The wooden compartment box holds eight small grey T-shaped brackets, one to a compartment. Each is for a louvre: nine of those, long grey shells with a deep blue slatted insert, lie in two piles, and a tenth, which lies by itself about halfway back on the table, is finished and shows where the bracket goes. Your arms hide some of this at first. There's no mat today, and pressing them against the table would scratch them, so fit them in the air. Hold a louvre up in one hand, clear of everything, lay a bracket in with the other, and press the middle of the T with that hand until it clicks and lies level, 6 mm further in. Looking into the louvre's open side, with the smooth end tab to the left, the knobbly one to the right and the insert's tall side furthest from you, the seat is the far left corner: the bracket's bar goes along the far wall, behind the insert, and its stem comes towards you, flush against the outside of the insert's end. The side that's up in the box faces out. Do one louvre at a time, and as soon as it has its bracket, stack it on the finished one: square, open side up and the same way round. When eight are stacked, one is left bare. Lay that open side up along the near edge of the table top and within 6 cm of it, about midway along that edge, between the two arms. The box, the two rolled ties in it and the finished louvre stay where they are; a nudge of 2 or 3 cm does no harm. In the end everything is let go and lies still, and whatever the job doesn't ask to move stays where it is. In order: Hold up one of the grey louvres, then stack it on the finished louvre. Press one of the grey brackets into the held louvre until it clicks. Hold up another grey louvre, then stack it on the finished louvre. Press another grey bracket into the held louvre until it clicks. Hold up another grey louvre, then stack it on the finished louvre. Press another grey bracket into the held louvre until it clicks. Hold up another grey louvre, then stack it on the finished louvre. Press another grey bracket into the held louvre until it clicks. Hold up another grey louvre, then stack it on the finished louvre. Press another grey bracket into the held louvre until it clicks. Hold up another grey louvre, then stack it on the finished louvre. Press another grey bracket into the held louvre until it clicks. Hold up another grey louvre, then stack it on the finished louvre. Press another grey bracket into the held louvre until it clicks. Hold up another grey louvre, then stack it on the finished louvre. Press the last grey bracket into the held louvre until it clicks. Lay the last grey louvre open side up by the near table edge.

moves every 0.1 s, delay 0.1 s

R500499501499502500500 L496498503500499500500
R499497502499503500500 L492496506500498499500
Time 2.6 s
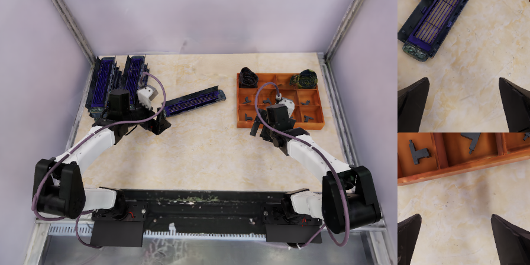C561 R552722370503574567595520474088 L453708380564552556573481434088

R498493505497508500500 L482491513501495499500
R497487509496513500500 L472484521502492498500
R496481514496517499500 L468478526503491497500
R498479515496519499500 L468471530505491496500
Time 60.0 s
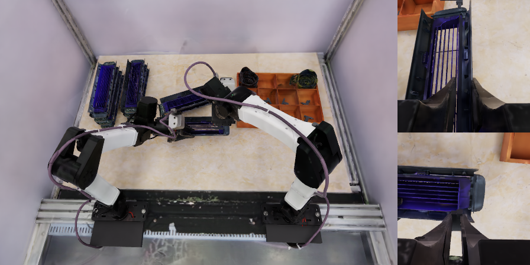C561 R508703371493586550600508499011 L484714366596529502498515401018

R503503504501502498500
R502500502
hold
hold
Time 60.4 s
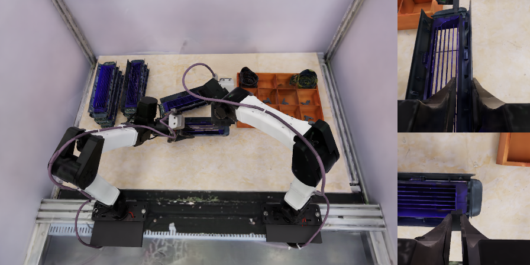C561 R508705372497586552600505498011 L483715366595530502498514401018

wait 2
R502503498498499499500
R504507496497499497500
R504507496497499497500
R504510496496499496500
R505511495496499496500
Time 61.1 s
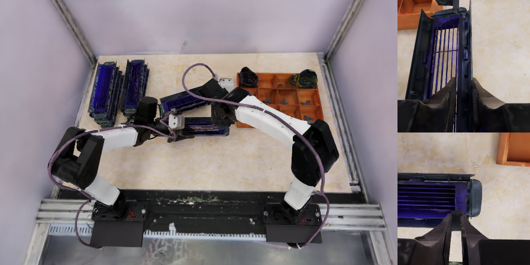C561 R508705372497586551600505497011 L483715366595530502498514401018

R505512495495499495500
R505511494495499495500
R505511495495499495500
R505510495496499496500
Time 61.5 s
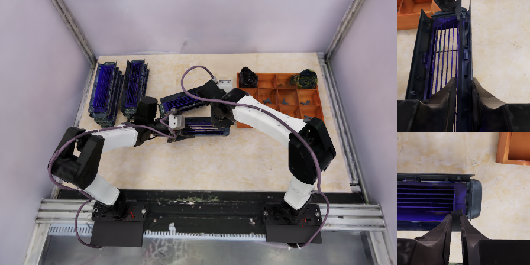C561 R509708372499587549600502497011 L483715366595530502498514401018

R504507496497499497500
R504504496497499497500
R504503496497500498500
R504503496497499498500
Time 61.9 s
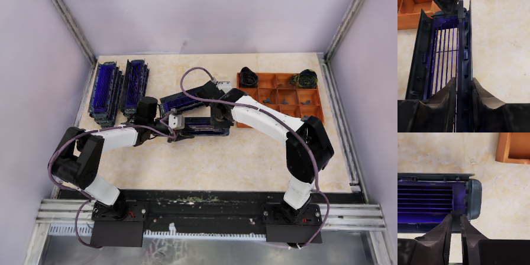C561 R509710372500588548600501497011 L483715366595530502498514401018

R504502496498499498500
R504502496498499498500
R504502496498500498500
R503502497
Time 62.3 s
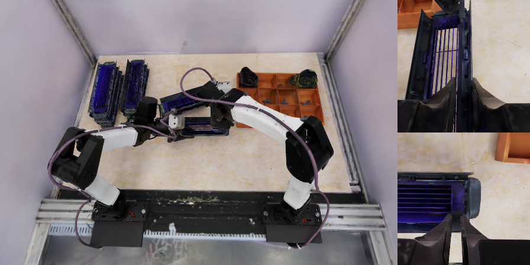C561 R509710371501588547600500497011 L483715366595530502498514401018

R502501498
hold
hold
hold
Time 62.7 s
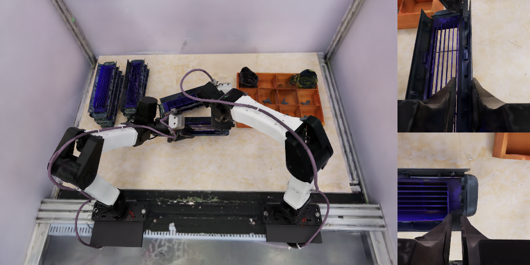C561 R510711370503589546600498497011 L483715366595530503498514401018

R499499501
R499499501
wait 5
R498499502
R498499503
R498499503
R498499503
R498498503
R498498503
R498498503
R498498503
R499498502
R499498501
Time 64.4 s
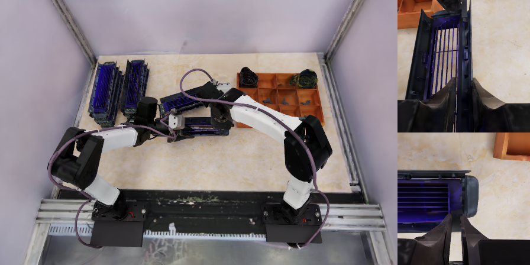C561 R509711371503589546600498497011 L483715366595530503498514401018

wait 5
R500501501
R500502501
R500502500500500500507
R500502500500500500507
R500502500500500500506
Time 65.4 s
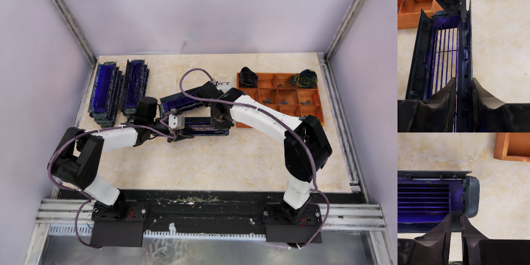C561 R509710371502589546600499497017 L483715366595530503498515401018

R500502500
R500502500
R500502500
R500499499501500500500
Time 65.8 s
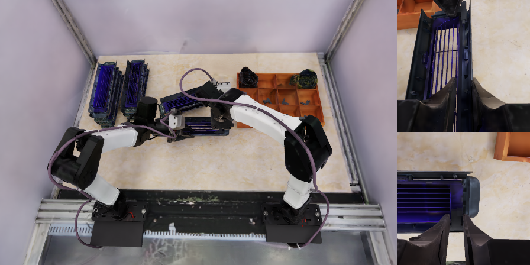C561 R509710371502589546600499497017 L483715366595530503498515401018

R501496499501500501500
R501489499503500502500
R502482499504500504500
R502479498503500505500
R502478497502500506500
R502483494495500507500
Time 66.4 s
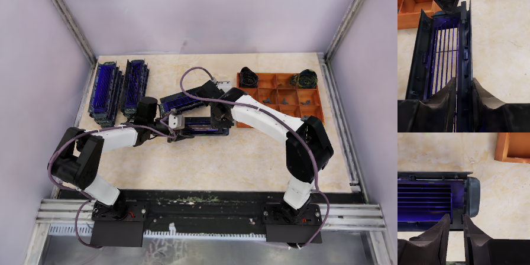C561 R509708372501588548600501497017 L483715366595530503498515401018

R501488491488499509500
R501494491486499508500
R501501490485498505500
R499508487487497502500
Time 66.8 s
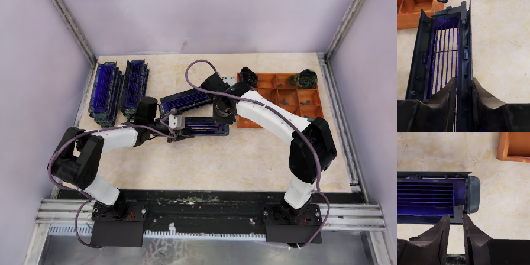C561 R509704372494590543600509495017 L483715366595530503498515401018

R499512487488497500483
R500511488491497499483
R501506491493498500491
R501503493495498500500
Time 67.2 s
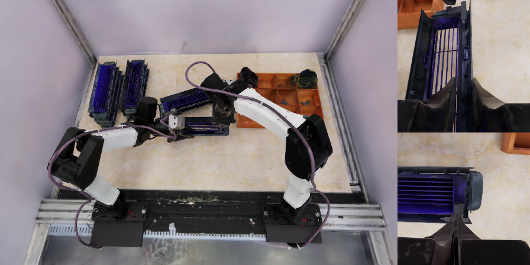C561 R509708371495593537600507496000 L483715366595530503498515401018

R501501494496498500500
R501501494496498500500
R501501494496498500500
R501501494496498500500
R501500495496499500500
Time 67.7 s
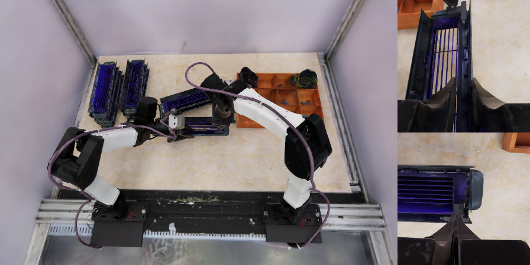C561 R509708370494593535600507496000 L483715366595530503498515401018

R501500497
R501500498
hold
hold
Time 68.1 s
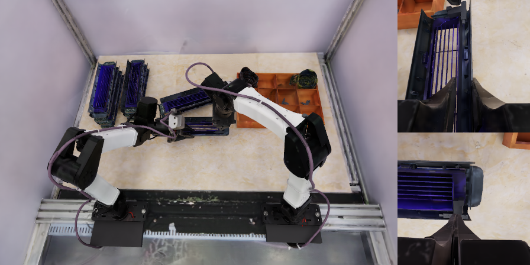C561 R509708369494594533600507497000 L483715366595530503498515401018

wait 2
R501502501
R501505501500500499500
R501509501499500498500
R501514501498500497500
R500517501497500496500
R500518501497500497500
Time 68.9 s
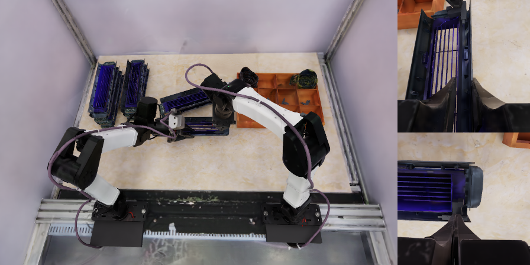C561 R509710369495595531600506497000 L483715366595530503498514401018

R500513501498500498500
R500513501498500498500 L500498501
R500513501498500498500 L500497502
R499515501498500498500 L501497502
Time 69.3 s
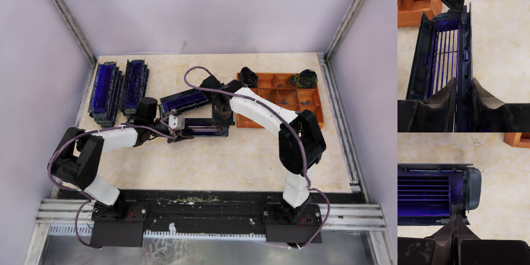C561 R509713369497596528600504497000 L483715366595531502498513401018

R500513501498500498500 L501497502
R500514501498500497500 L501496502
R500515501498500497500 L502495502503500498490
R500513501498500497500 L502494502503500498490
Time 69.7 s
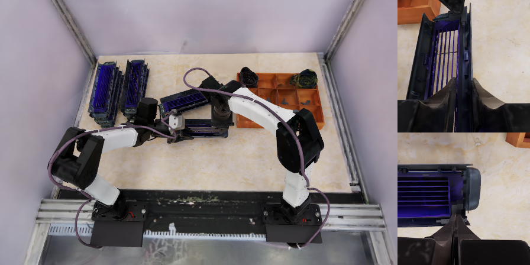C561 R509714369497596527600503497000 L483716365595532503499512401018

R501512500 L502494502503501498490
R501509500 L502494502503501498490
R502509500 L503493502503501498490
R502509500 L502493502503501498490
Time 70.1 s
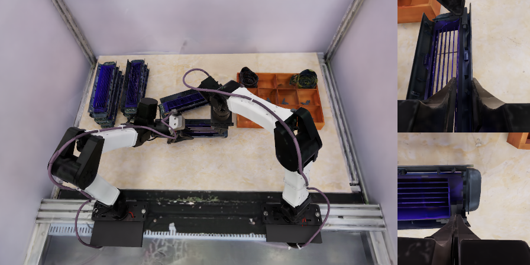C561 R508716369498597526600503497000 L483717366595532503499512401018

R502509500 L502493502503501498490
R502508500 L502494502503501498490
R502508500 L502494502503501498490
R502508500 L502494502503501498490
R502507499 L502493501502501498490
R502507499 L503493501502501498490
R502507499 L502494501502501498490
R502507499 L502493502503501498490
R502507499 L502494502503501498490
R502507499 L502494501502501498490
R502507499 L502494501502501498490
R502504499500500499500 L502494502502501498490
R502501499 L502494501502501498490
R503493499503500500500 L502494501502501498490
R503484500504501502500 L502494501502501498490
R504474499505501502500 L502494501502501498490
R503465499505501503500 L502496500
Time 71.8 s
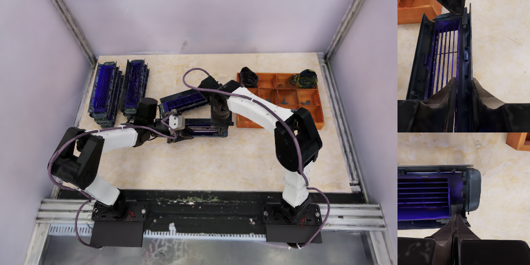C561 R509714370498596528600503497000 L483715366595530503499515401018

R504461499504499503500
R503460501504497503500 L498503499
R510466505503491502500 L496509500496497504490
R516470510502486502500 L495514499494497505490
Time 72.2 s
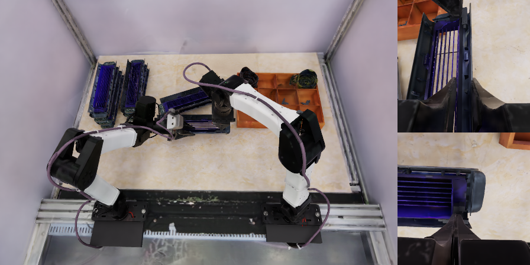C561 R510707370498596529600503499000 L484710367597524502496521402018

R523478514502480502500 L495519499492496507490
R527483516501475501500 L494521499492495507490
R526488516501471501526 L493522499492495507490
R523490517502468502526 L493521500492495507490
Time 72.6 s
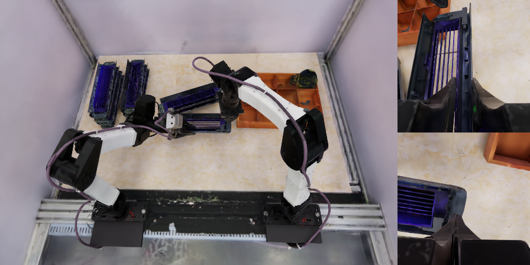C561 R517706375495596527599502513002 L485709367597524501496521402018

R521492518502467502522 L494520500493495507490
R519494520503466502500 L495517499494496506490
R518496522503466502500 L496511500496497504490
R517497523503466502500 L497504502498497502490
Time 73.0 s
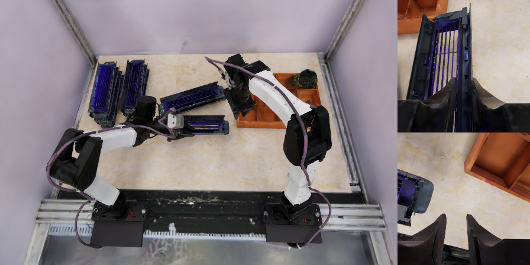C561 R527707380489597522592501539026 L483713367596529503498516401018

R516497523503466502500 L497492505500495500490
R516497523503467502500 L497482509501493499490
R516497520503467502500 L496473514502491499490
R516497519503467502500 L496464519503491498490
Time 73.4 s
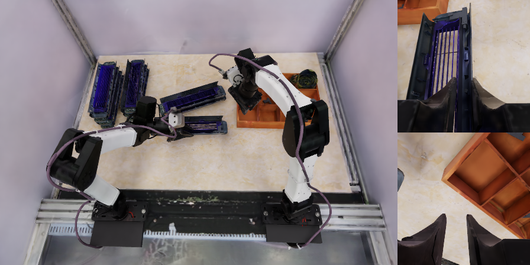C561 R535710389484597518575500566026 L482714368594532508504513401018

R516497518503467502500 L496459526505490497490
R515496519503467502500 L496460531505490497490
R514497519502467502500 L495465534504491498490
R514498518502467502500 L496468536504492498490
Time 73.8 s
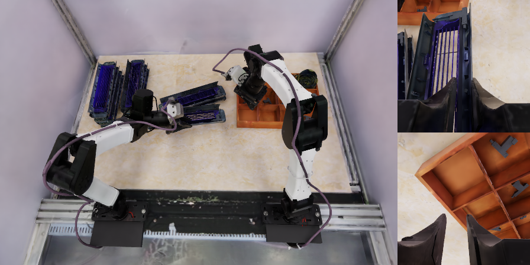C561 R541712395481597514557499582026 L481706375594531516512515402018

R513498516502468503500 L496472542504493498490
R512498513501469503500 L496481545502494499490
R508495510501475503500 L497489538501496500490
R505494509501477503500 L495492538501496500490
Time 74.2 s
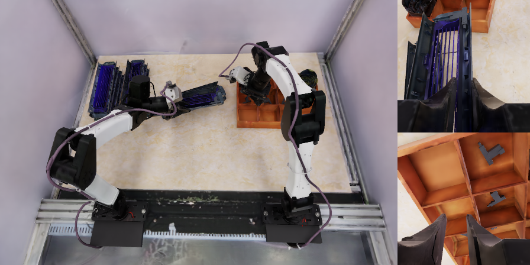C561 R547715401479597509532499595026 L480699387593530524519518404018

R504494507501478503500 L494491539502497499490
R505495508501478504500 L493490546503497499490
R507496508501479504500 L491492548504497499490
R508497508500479504500 L490493546504497499490
